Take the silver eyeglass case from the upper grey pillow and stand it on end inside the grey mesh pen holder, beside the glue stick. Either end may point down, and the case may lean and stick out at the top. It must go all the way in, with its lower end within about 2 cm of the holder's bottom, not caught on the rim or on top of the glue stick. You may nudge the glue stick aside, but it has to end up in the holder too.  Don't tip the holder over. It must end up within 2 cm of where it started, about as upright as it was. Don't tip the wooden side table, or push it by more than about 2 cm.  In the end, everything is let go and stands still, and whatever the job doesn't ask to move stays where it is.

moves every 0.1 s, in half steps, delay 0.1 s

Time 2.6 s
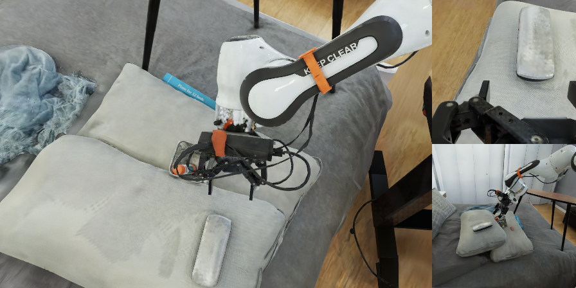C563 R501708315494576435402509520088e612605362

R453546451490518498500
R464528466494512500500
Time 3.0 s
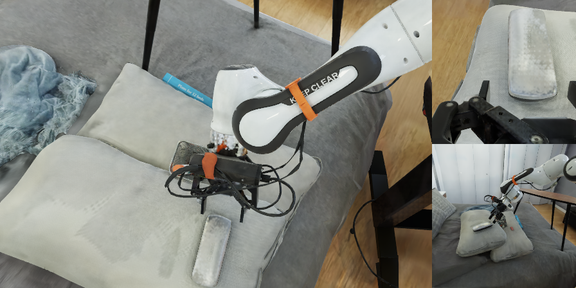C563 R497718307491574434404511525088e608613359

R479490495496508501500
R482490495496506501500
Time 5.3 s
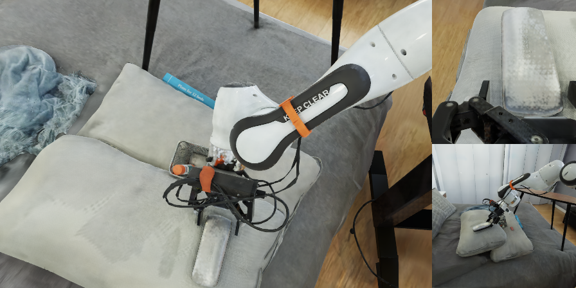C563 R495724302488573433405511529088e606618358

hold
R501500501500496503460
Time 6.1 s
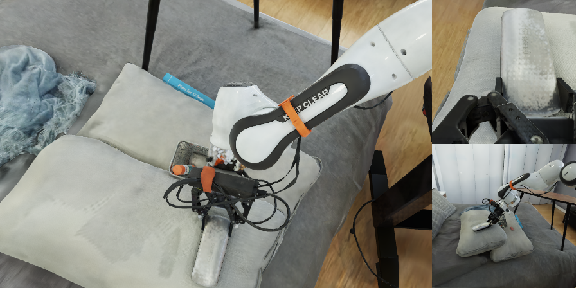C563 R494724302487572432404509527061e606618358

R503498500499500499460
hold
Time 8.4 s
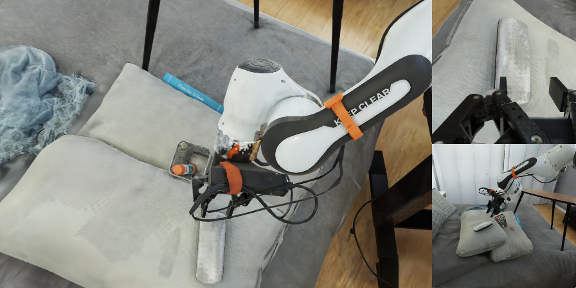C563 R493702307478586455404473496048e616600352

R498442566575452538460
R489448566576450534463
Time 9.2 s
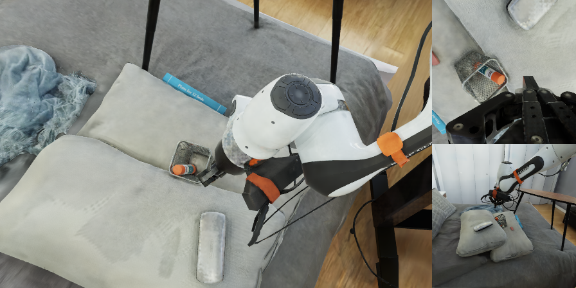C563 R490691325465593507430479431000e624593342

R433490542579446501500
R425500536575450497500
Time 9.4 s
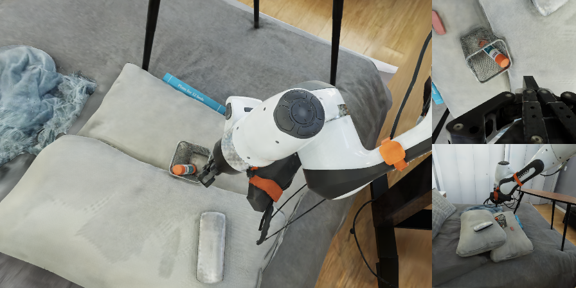C563 R489690328463592516438488423000e624593340

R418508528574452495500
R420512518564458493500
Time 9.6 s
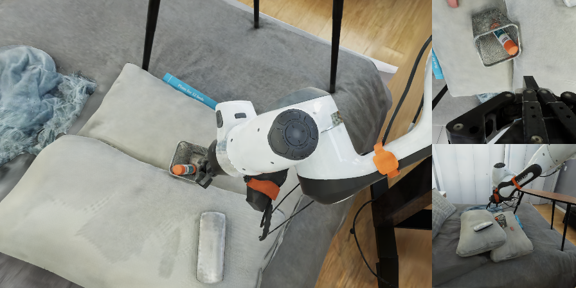C563 R486691333462588530450508414000e621597337

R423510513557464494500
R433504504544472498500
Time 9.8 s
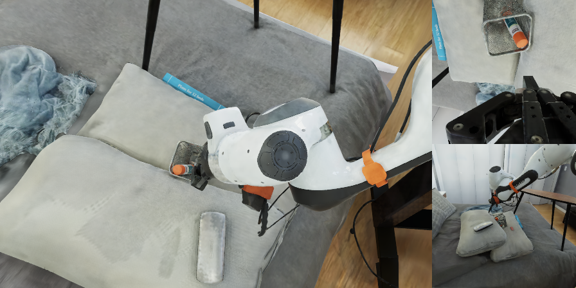C563 R482693335462584538458521412000e618602335

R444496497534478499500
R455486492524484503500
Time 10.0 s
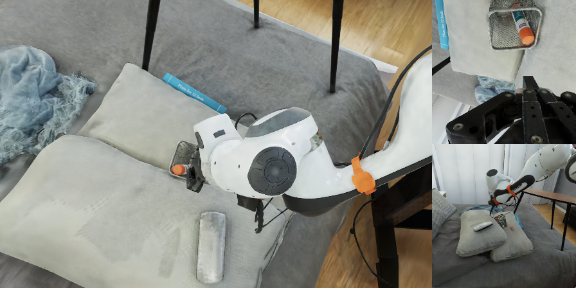C563 R479695337462582543464530412000e616606333

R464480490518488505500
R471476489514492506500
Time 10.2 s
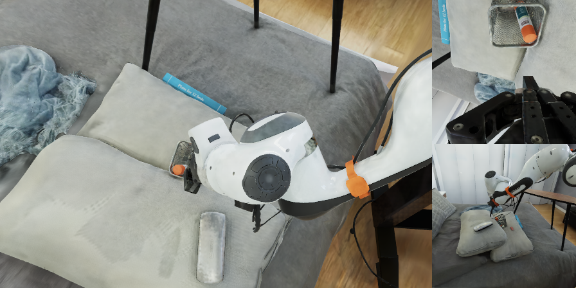C563 R477696337461581545466533412000e615609333

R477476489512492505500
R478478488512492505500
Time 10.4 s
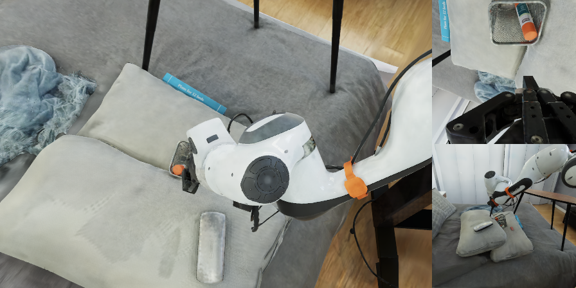C563 R477696337461580545466533412000e614610333

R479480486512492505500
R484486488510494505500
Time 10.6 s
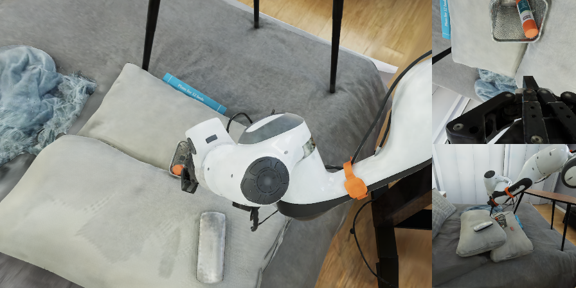C563 R476695337460579546467535412000e614610332

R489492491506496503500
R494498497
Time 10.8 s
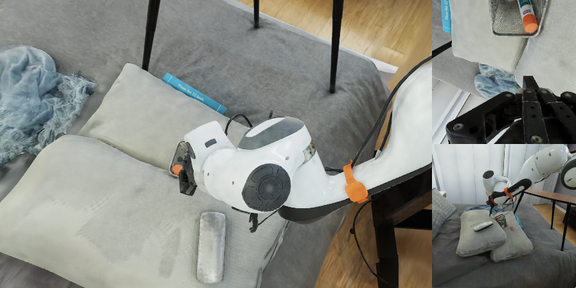C563 R475693335458578548468537413000e614611331

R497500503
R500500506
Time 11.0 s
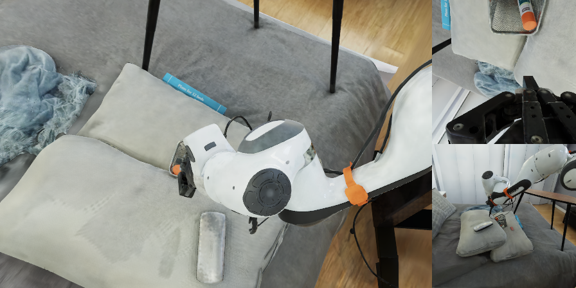C563 R474693335458577548469537413000e614611331

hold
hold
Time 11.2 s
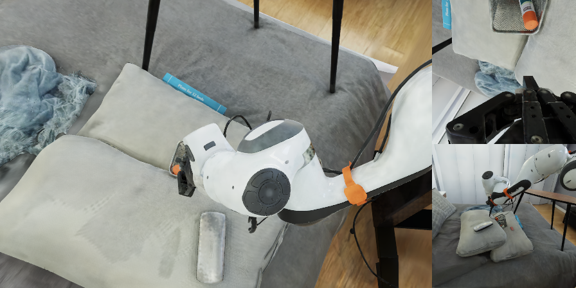C563 R474693335458577548468538413000e614611331

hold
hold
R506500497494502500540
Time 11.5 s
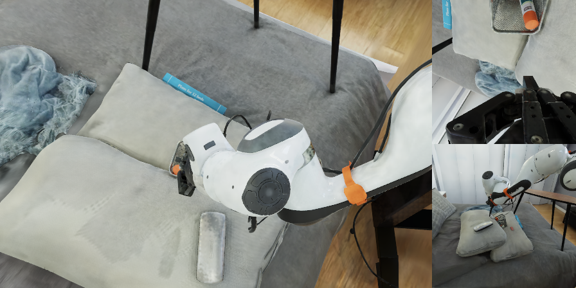C563 R474693336458577548468538413000e614611331

R510500496490506501540
R519502491477512504540
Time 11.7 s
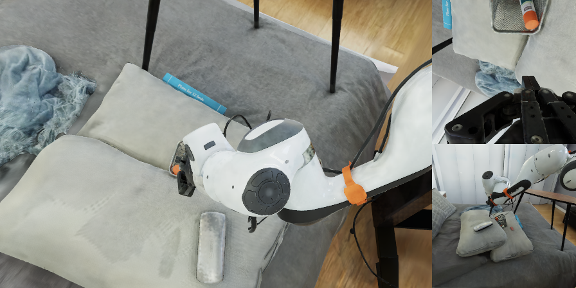C563 R474693336458577548468538413008e614611331

R529502485463518507540
R543504472444528507540
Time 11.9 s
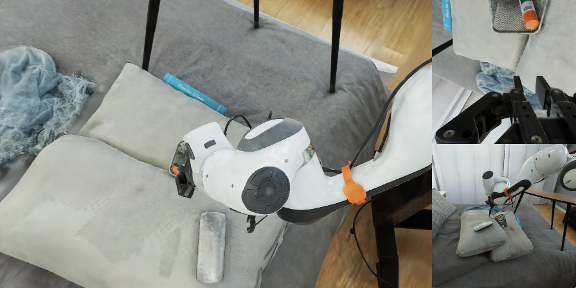C563 R474693336458577548465535413027e614611331

R557506465430534506540
R564506458423540505540
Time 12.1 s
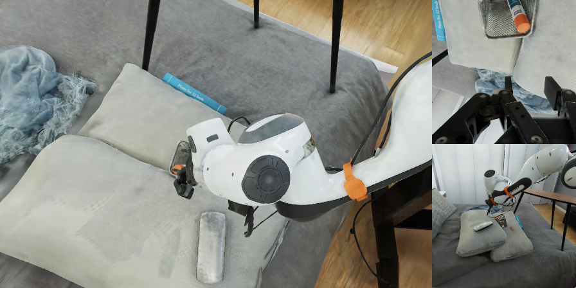C563 R475694335459581541459524412047e614609333

R569506454419542503536
R569508448418546499526
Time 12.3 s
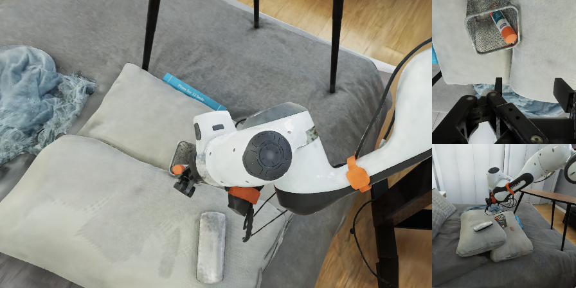C563 R477695333461586533452512413062e615607335

R567510445420546494516
R561512442421548490506
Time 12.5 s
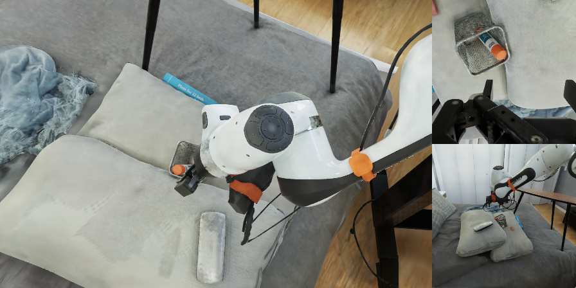C563 R481696329464592517441492420085e616603339

R555514442424550488500
R550518442426550483500
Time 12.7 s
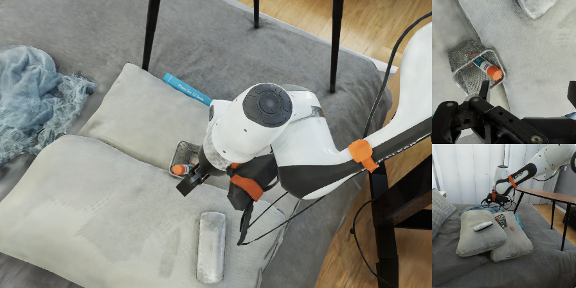C563 R484698326469595504432480430088e617601343

R544520444427552479500
R538522447431552474500
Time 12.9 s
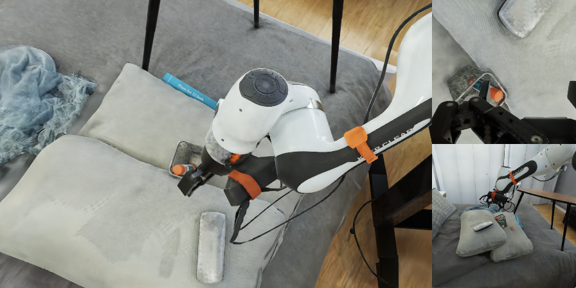C563 R487700322472596490423472443088e617600346

R534524448431552468500
R527530449434550463500
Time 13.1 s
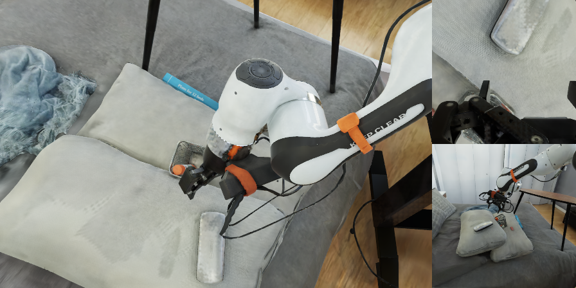C563 R489701319476594477415468458088e616600349

R520536450436550458500
R508540452437548454500
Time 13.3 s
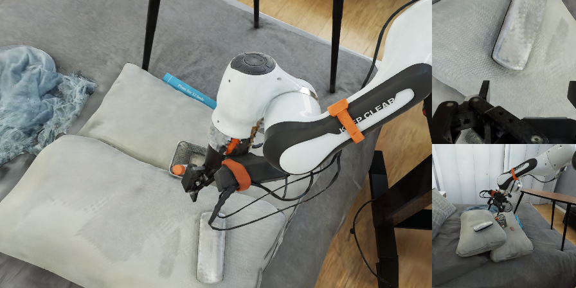C563 R492704316481592466408471473088e615602352

R498544453437548451500
R489542458443544452500
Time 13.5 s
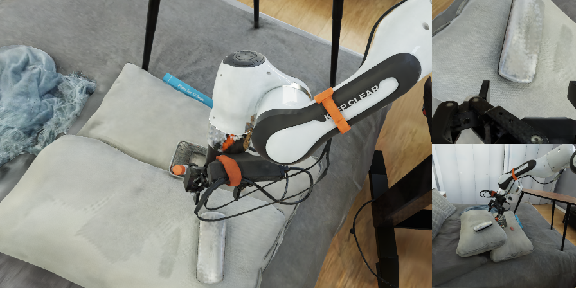C563 R493706314486589457404477483088e613604354

R482542465449540452500
R479534471457534458500
